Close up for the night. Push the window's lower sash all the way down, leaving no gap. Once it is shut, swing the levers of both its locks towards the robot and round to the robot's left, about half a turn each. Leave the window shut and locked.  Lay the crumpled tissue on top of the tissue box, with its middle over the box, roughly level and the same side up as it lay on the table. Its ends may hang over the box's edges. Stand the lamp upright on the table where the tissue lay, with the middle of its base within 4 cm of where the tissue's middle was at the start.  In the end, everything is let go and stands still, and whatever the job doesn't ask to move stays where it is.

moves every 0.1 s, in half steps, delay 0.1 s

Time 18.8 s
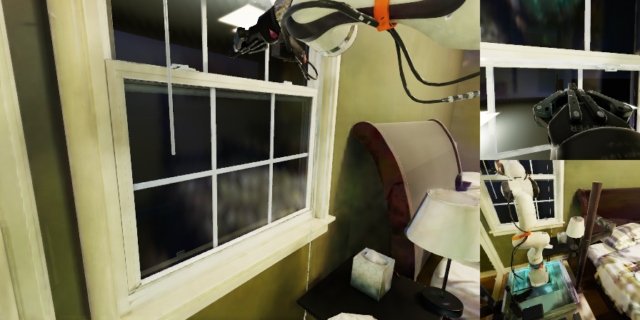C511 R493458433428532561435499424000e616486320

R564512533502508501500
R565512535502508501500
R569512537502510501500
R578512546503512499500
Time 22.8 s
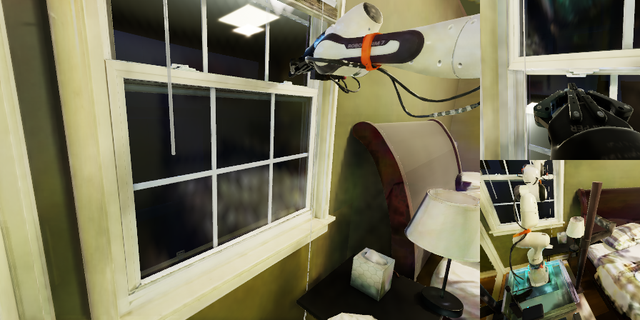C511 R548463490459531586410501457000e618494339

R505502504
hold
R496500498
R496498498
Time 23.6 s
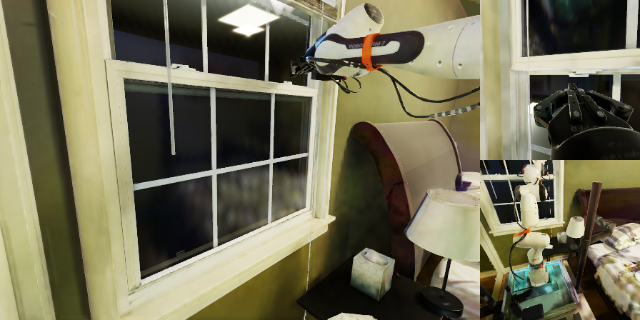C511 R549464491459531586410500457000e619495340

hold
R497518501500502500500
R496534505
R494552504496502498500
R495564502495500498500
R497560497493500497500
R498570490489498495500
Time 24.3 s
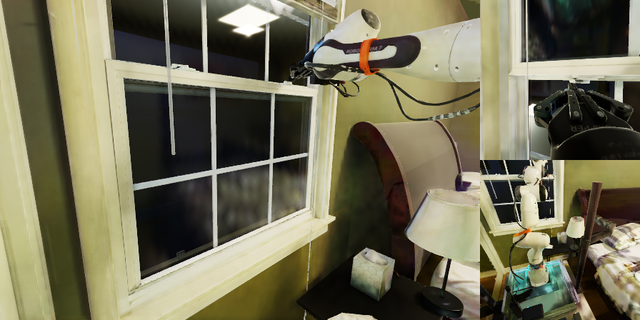C511 R548467492459532585410500457000e619495340

R509572475489498495500
R518572460487500494500
R520572450487502494500
R518572440486504496500
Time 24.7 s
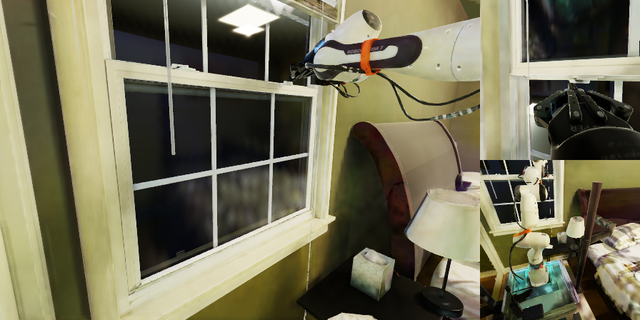C511 R550467490459532586410501457000e620493337

R510562437488504497500
R503552438490502498500
R495520456496500500500
R487486475504496502500
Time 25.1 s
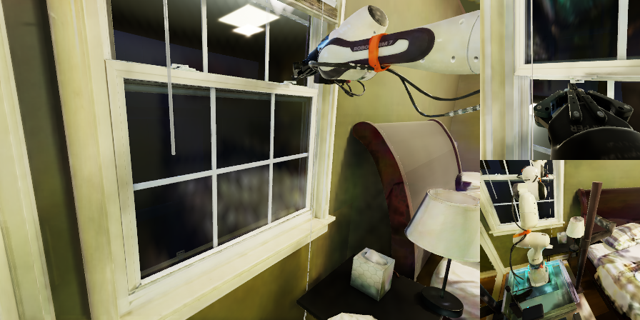C511 R550467485460533585410501457000e621490333

R498482495
R514478508
R529490517
R537506525
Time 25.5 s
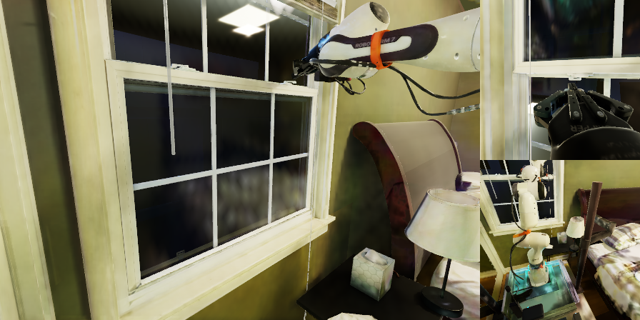C511 R551465485459531586410501457000e622490333

R532528516501500503500
R524540504498502504500
R511538490
R501536478500504504500
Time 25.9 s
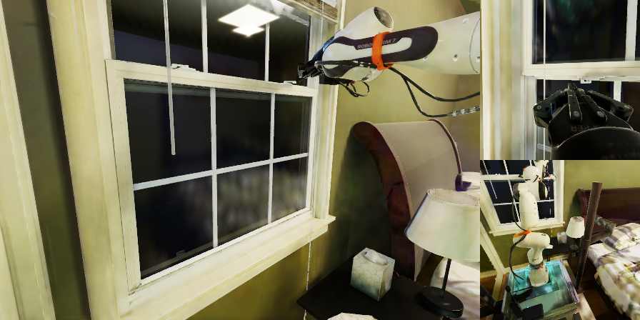C511 R555469488460532586409501458000e622490334

R489524465
R478516451
R469508441
R459508434498500505500
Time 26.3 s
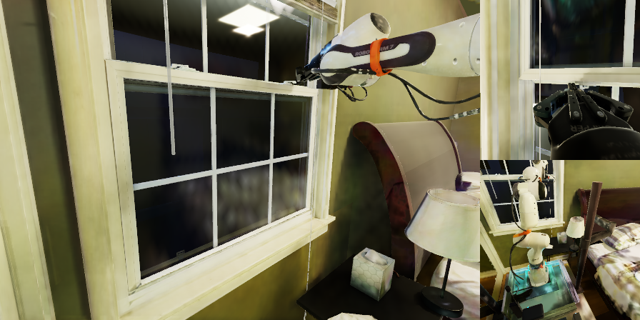C511 R552471486461532586409502458000e622489332

R453508433
R454508436
R455500454
R455492469500502504500
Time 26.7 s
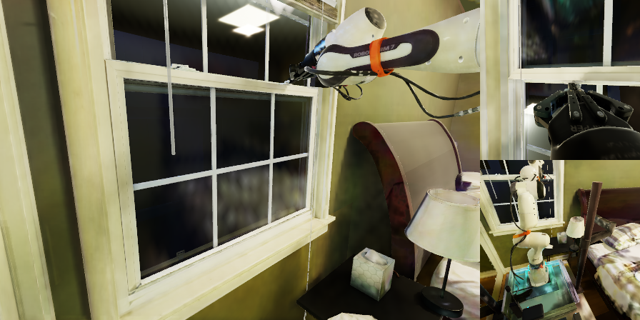C511 R543470479460532586410501457000e621488329

R462492483
R468492494
R473496506
R475500513501500503500
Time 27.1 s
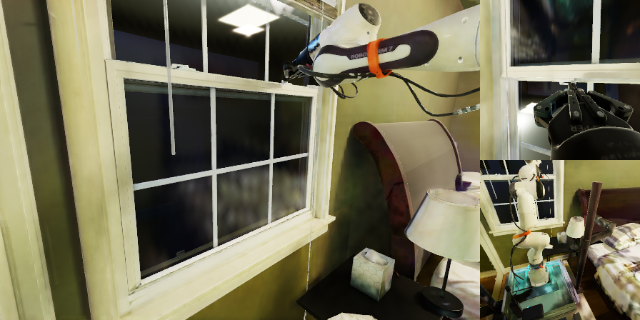C511 R540469478459532586410501457000e620489330

R478502514
R481502513
R484504511
R485504509
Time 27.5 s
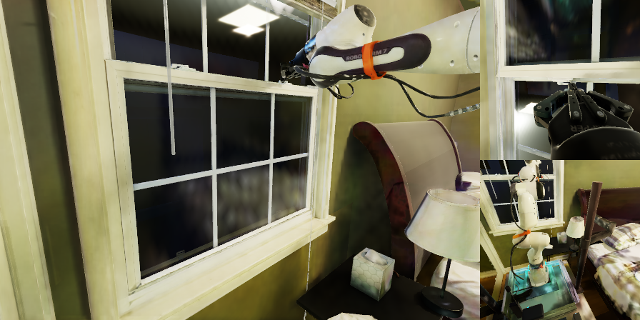C511 R537469480459531586410500457000e619490332

R493512497498500499500
R496520485497498497500
R506508476
R515494465
R515484437
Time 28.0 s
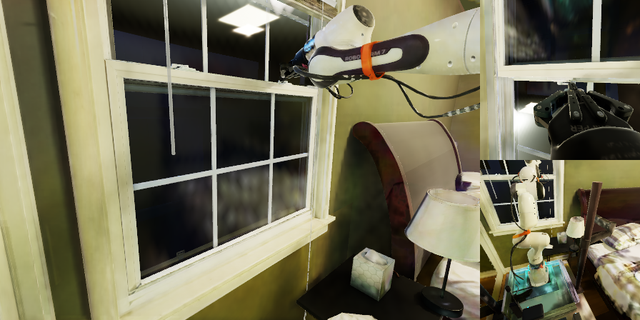C511 R538468480459531586410501457000e619490331

R513474412498500499500
R509474395
R506488382496494500500
R505504375493490501500
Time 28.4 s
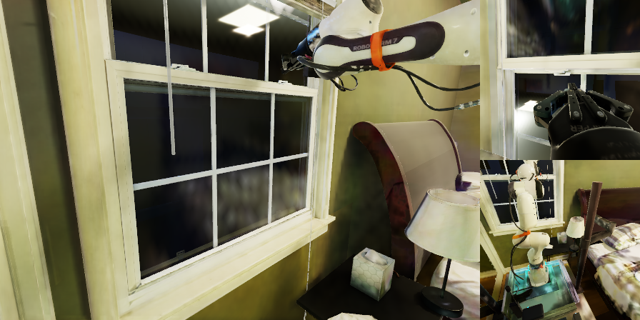C511 R537461470458529586411502455000e622487325

R506516373493486501500
R508524398494488499500
R506528398494482499500
R503532394494478499500
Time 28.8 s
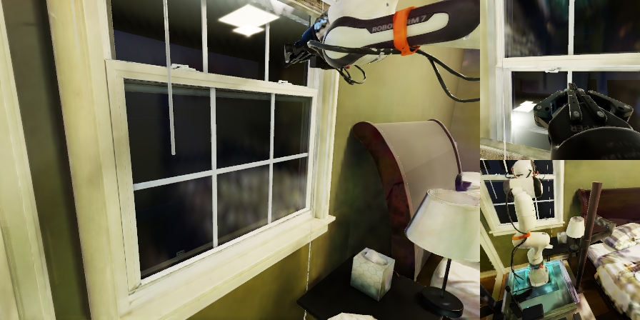C511 R536460457453531582413501450000e626483314

R498532390496474498500
R503528405498480499500
R508526414498482499500
R514526425497484501500
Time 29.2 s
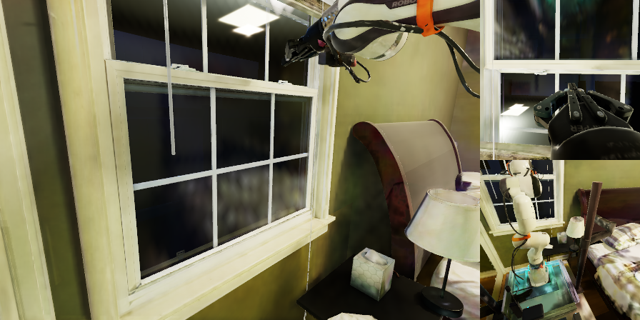C511 R532461443443533575420502440000e630481306

R514526434497486501500
R515526441497488501500
R516524450497490501500
R515524456497492501500
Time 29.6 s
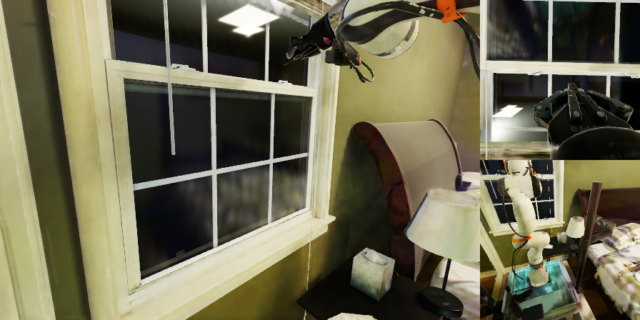C511 R531462437440534572424502435000e632480302

R515522461497492503500
R516522463497492503500
R516522463497492503500
R518522464497492501500
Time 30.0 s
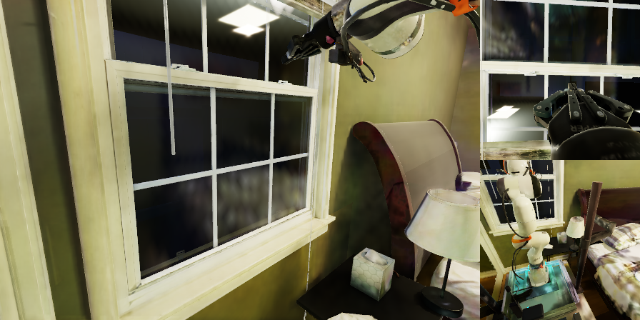C511 R531462434437534570426502433000e634480300

R517522471497494501500
R519522476
R520520480
R520520485
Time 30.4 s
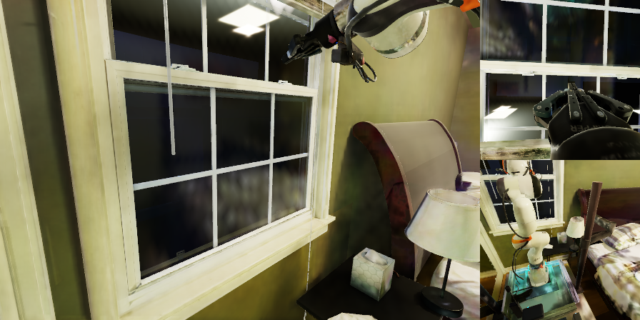C511 R531462432436534569427502432000e635480299

R520520485
R517520486
R516518488
R511514490
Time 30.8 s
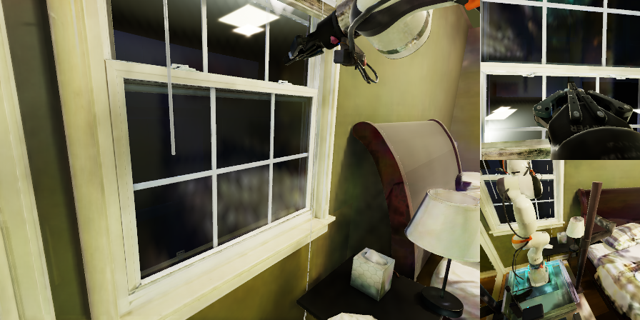C511 R532464431436534568427501431000e637480298

R505510493
R501504498
hold
R496498505
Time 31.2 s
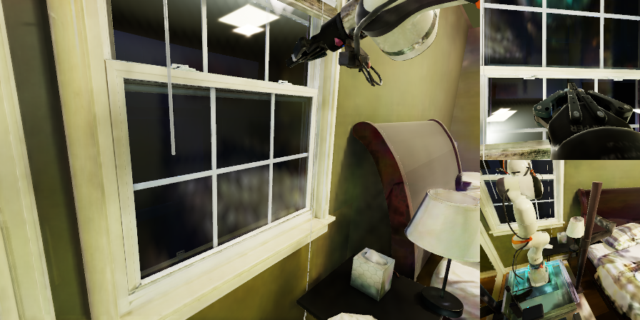C511 R533465429435535568428500431000e638480297

R498496505
R498496505
R498496505
R496498505
R496500505
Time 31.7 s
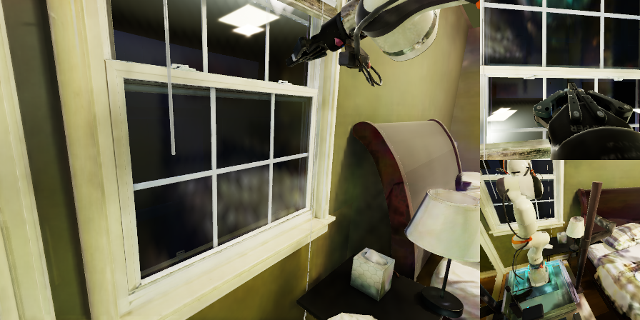C511 R533465430435534568428501431000e638480297

R496500505
R496500505
R497498503
R497498501
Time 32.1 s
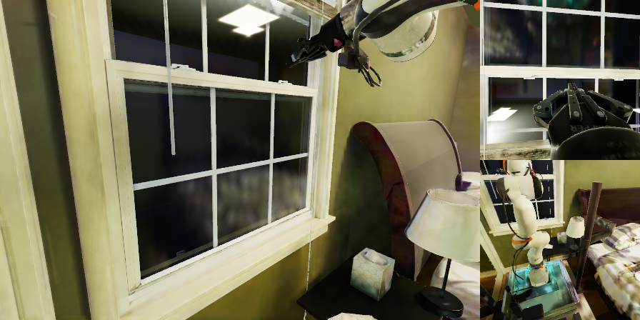C511 R533465430435534568428501431000e638480297

R497496501
R497496501
R499496502
R499496502
R499496502
R499496502
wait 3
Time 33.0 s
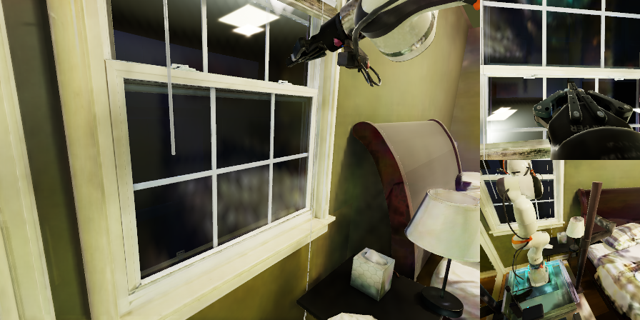C511 R533465430435534568428501431000e638480297

hold
hold
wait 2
R511530496490506502514
R520558494481512503500
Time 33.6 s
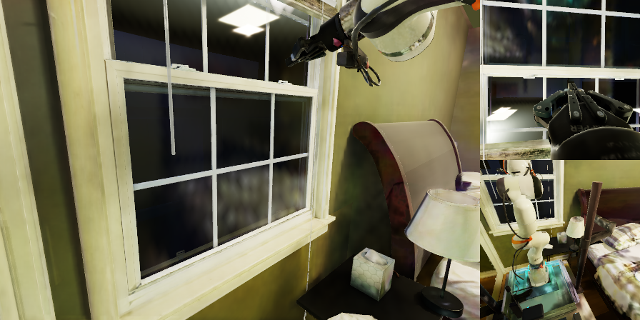C511 R533465430435534568427500431007e637480297

R530586491472520505500
R541604487467524505495
R547610482465526504493
R553612475466526502500
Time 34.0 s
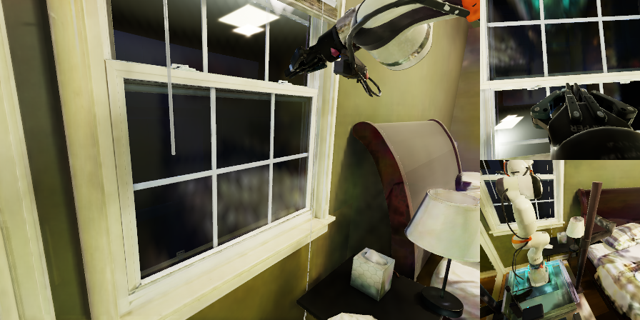C511 R535476432439541568423489437007e637480296

R557610470466526502500
R558610469466526502500
R559610469466528502500
R559610471466528502508
